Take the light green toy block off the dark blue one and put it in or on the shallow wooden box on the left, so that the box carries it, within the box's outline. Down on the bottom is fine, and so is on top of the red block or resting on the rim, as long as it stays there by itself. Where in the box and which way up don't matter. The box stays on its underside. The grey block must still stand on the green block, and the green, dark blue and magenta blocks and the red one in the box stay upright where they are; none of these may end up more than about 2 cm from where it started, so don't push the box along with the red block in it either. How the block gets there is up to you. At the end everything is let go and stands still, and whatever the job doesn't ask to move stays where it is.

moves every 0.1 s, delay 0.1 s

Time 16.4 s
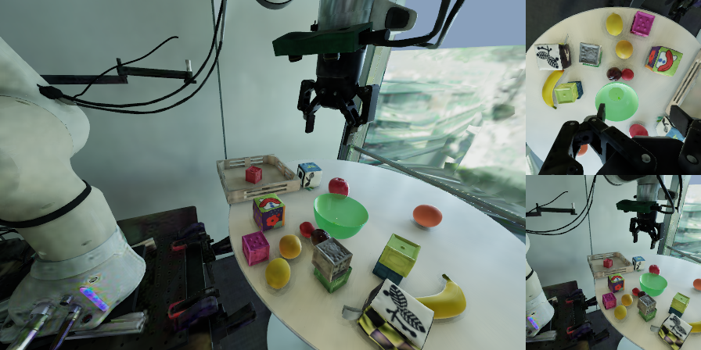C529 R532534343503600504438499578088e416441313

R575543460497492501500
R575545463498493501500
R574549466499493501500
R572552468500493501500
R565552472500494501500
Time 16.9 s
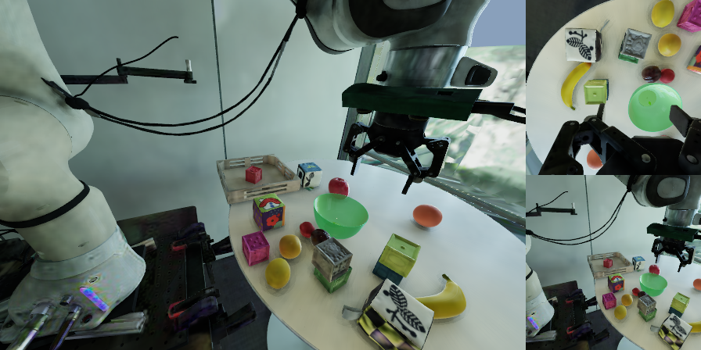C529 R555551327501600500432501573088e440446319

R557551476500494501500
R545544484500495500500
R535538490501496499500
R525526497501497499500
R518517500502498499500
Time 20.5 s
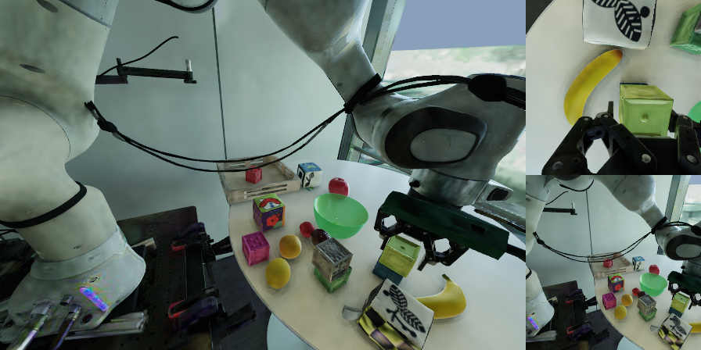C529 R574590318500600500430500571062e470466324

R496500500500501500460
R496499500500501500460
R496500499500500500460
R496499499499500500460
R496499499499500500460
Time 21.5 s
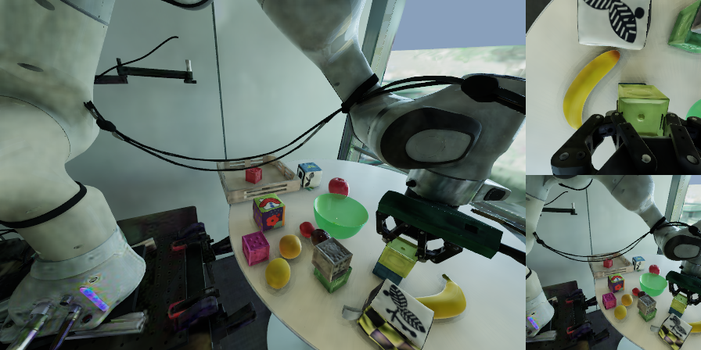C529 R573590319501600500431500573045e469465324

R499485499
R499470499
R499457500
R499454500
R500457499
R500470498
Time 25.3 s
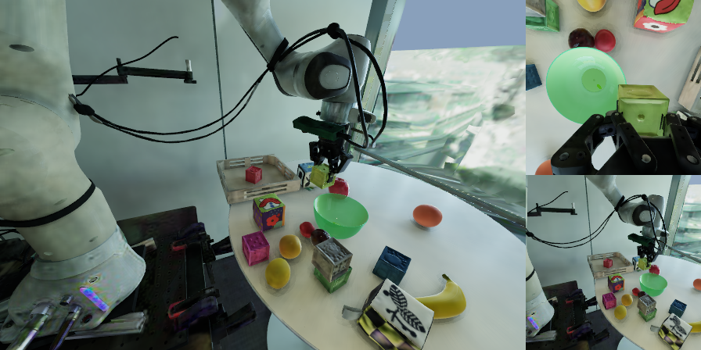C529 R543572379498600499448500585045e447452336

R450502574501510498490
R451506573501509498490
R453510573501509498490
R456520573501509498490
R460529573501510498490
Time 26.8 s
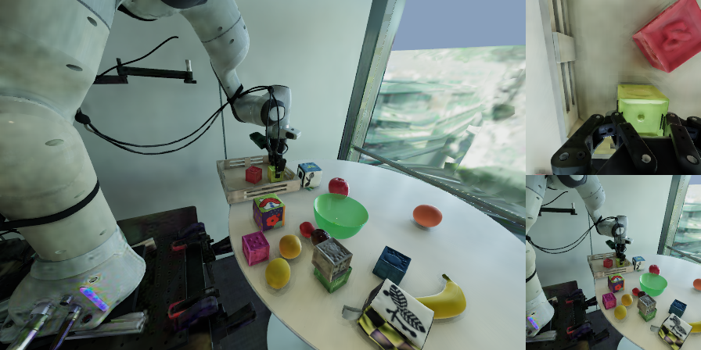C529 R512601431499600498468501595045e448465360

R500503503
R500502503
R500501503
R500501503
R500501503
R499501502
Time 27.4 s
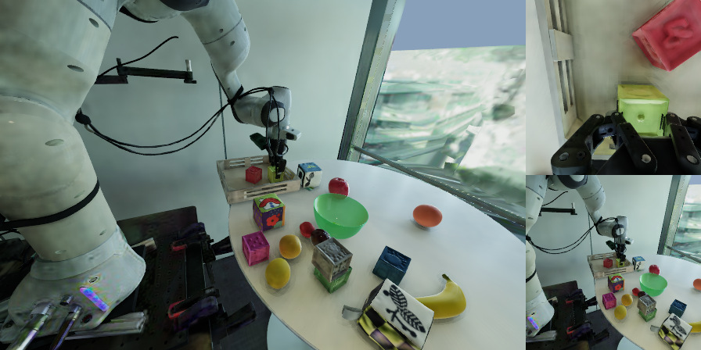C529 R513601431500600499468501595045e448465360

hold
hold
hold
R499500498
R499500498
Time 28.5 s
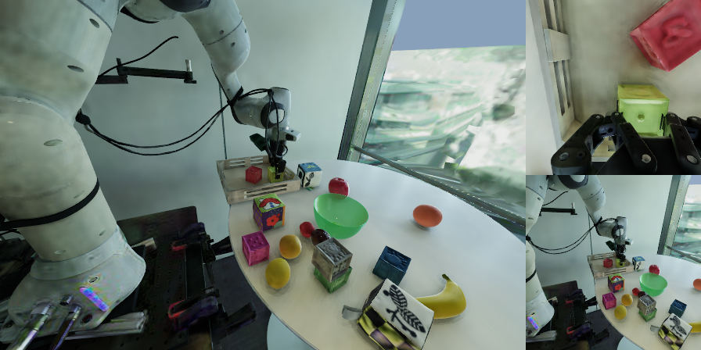C529 R513602432500600500468500595045e449466360

R500498499500500500540
R500497499500500500540
R500497499500500500540
R499497499500500500536
R499492499500500500527
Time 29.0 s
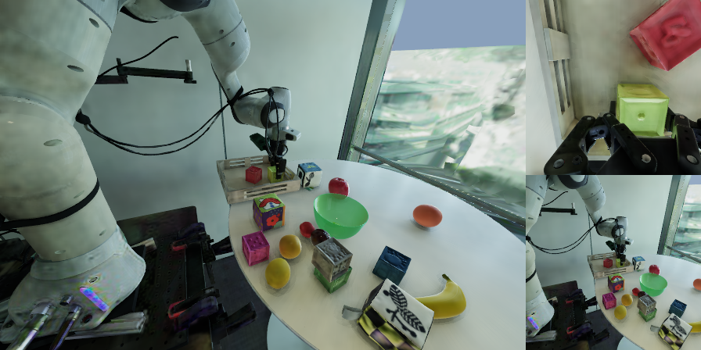C529 R513601432500600500468500595066e449465360

R499486499500500500518
R499468498499500500509
R498452497
R497439496
R496433495
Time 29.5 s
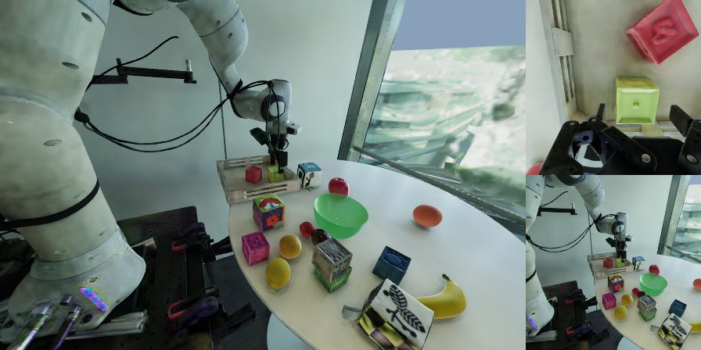C529 R513593433501600501468499595088e447462357

R496443495
R497457495
R497477495
R498491495
R499499496
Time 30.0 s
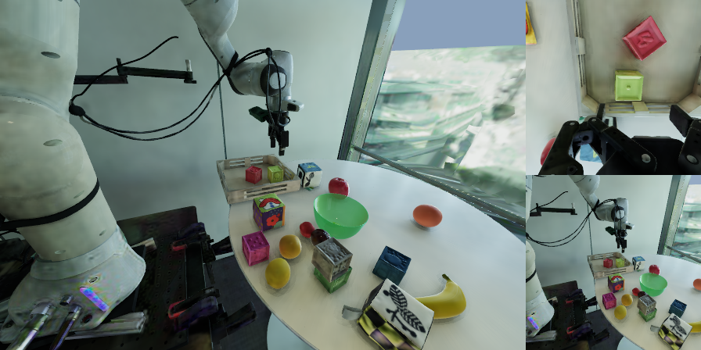C529 R513575433501600502468499595088e441455351

R499502496
R499502497
R499501497
hold
hold
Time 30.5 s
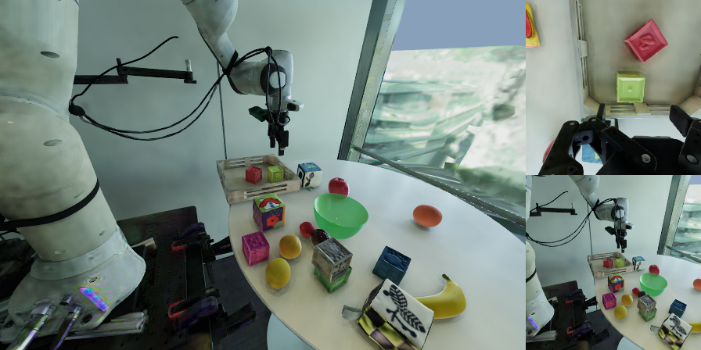C529 R512575431501600500468500595088e441455351

R502500501
R502499502
R502500503
R501500503
R501501503
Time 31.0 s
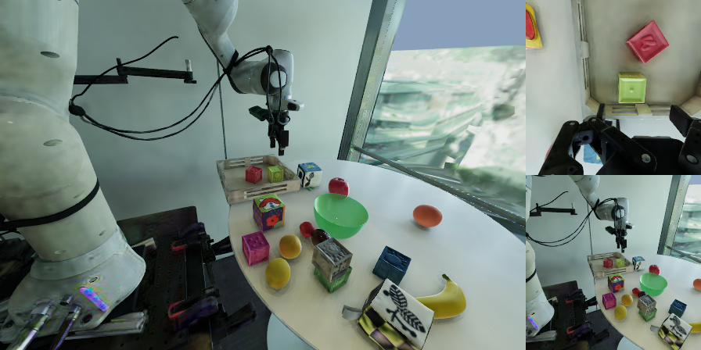C529 R512575431500600500468500595088e441455351

R501502502
R500502501
hold
hold
hold
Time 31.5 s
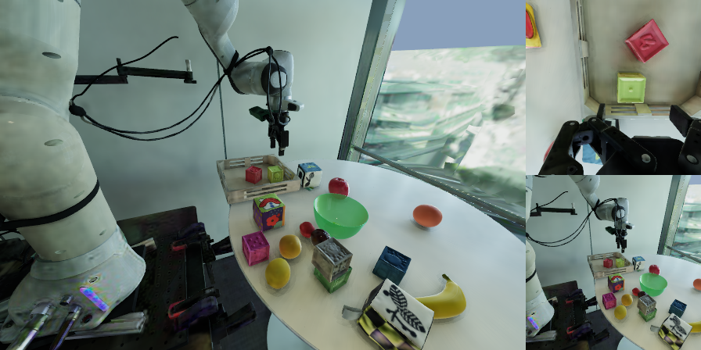C529 R513575431500600499468501595088e441455351

hold
hold
hold
hold
hold
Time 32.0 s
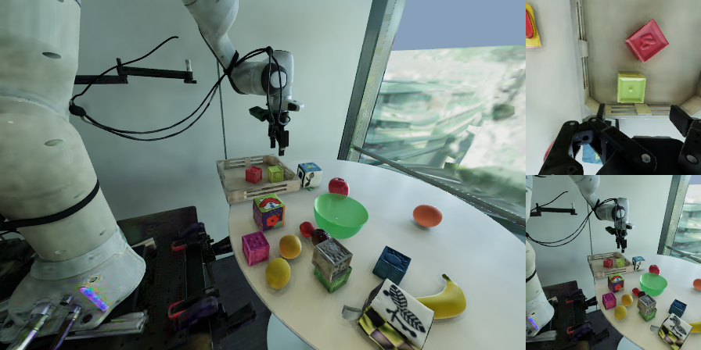C529 R513575431500600499468501595088e441455351

hold
hold
hold
hold
hold
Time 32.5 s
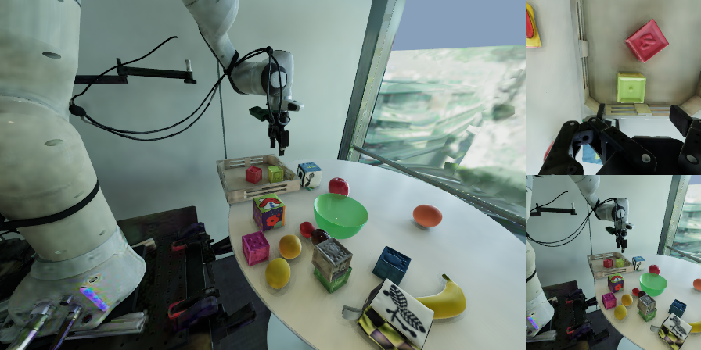C529 R513575431500600499468501595088e441455351

hold
hold
hold
hold
hold
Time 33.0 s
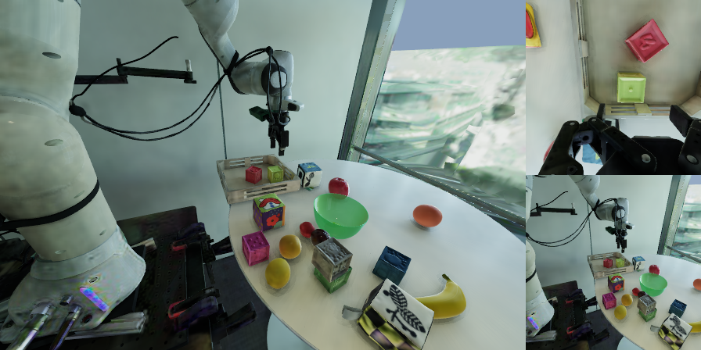C529 R513575431500600499468501595088e441455351

done
